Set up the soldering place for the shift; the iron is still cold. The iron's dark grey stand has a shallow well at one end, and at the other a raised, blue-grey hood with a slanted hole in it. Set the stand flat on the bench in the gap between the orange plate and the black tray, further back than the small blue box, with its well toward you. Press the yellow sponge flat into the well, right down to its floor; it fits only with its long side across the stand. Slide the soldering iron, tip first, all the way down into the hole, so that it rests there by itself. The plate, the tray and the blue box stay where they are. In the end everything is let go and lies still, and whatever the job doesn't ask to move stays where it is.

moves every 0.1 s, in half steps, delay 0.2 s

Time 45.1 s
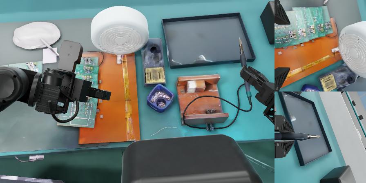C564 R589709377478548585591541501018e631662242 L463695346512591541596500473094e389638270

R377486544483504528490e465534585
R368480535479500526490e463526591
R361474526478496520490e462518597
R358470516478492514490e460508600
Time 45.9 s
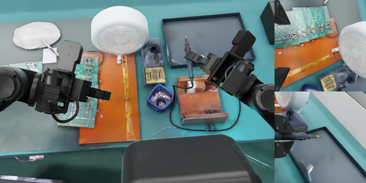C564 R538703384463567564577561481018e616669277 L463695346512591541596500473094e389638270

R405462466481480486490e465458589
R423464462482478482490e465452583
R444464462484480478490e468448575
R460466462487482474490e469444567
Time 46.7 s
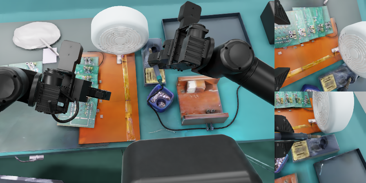C564 R514691367472590534594533490018e604651306 L463695346512591541596500473094e389638270

R510480485496492479490e485458527
R511484491498496482490e488466521
R509490495499498486490e490474515
R506494497499498492490e495484508
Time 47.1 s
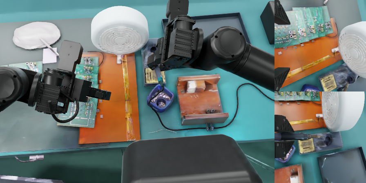C564 R515687364485594530598518494018e601643312 L463695346512591541596500473094e389638270

R504498500e500494504
hold
hold
hold
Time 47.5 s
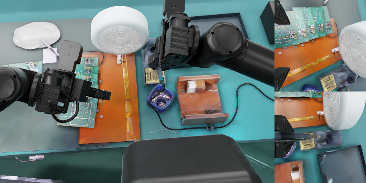C564 R516686363488595529599514495018e600641314 L463695346512591541596500473094e389638270

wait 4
R501512514
R501526528
R501538544498502500490
R499544552e488468517
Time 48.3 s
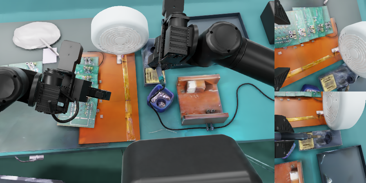C564 R516688366488595529599514495018e599640315 L463695346512591541596500473094e389638270

R500546556e484462518
R508524539
R502524534
R496528540
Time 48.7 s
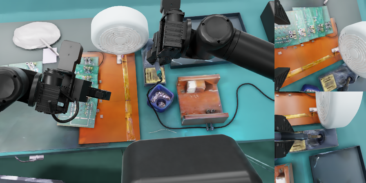C564 R516697375489595528599514494018e596636317 L463695346512591541596500473094e389638270

R500532540e479484512
R501524532e481482510
R503516528
R500512518
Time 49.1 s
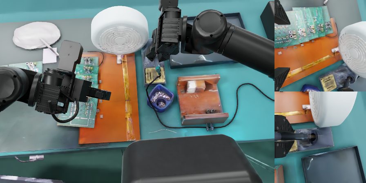C564 R515702382488595528599514494018e592635318 L463695346512591541596500473094e389638270

R499510514
R499508514
R501508514
R501508514
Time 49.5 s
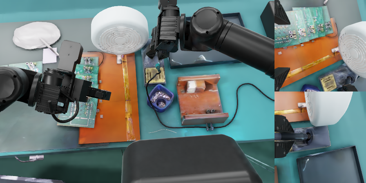C564 R515704385488595528599514494018e590634319 L463695346512591541596500473094e389638270

R499510514
R499510514
R499506510
R501502506
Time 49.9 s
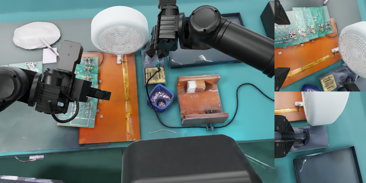C564 R515706388488595528599514494018e588634320 L463695346512591541596500473094e389638270

R502502504
R502502504
R502502504
R502502504
R502502504
R502502504
R502502504
R502502504500500500523
R502502504500500500523
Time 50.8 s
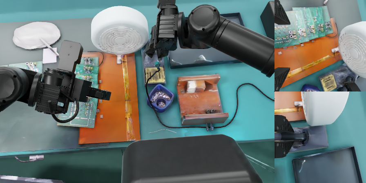C564 R515706388488595528599514495018e587634320 L463695346512591541596500473094e389638270

R502500504500502500519
R500500500500500500508
hold
hold
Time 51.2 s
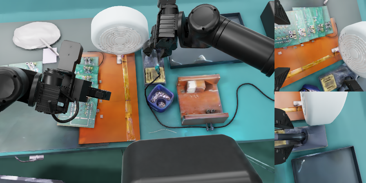C564 R515707389488595528599514494039e587634320 L463695346512591541596500473094e389638270

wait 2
R502482498500500500505
R505464494500500500505
R507432491500500502514
R511410489502500502512
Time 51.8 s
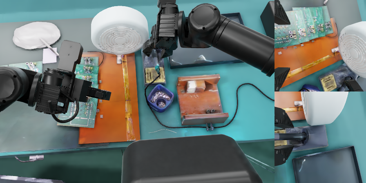C564 R516704388489596527599513494043e589632320 L463695346512591541596500473094e389638270

R509420495502500502513
R504440496502500502508
R502470496502500500505
R502488500e506484501
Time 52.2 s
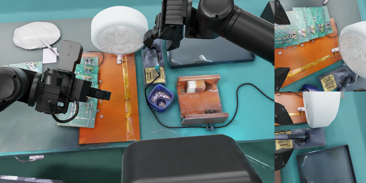C564 R517690386488595527599514495058e592628320 L463695346512591541596500473094e389638270

Re502486502
R504498502
hold
hold
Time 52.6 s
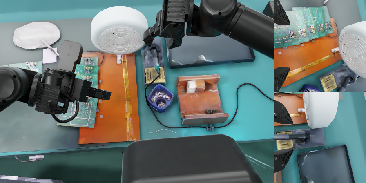C564 R518688386488595528599514495060e593626320 L463695346512591541596500473094e389638270

hold
hold
hold
hold
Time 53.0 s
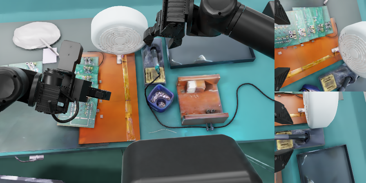C564 R518688386488595528599514495060e593626320 L463695346512591541596500473094e389638270

hold
hold
hold
hold
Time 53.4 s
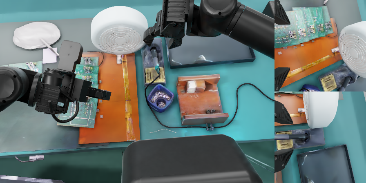C564 R518688386488595528599514494060e593626320 L463695346512591541596500473094e389638270

hold
hold
hold
hold
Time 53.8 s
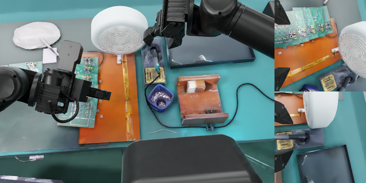C564 R518688386488595528599514495060e593626320 L463695346512591541596500473094e389638270

done
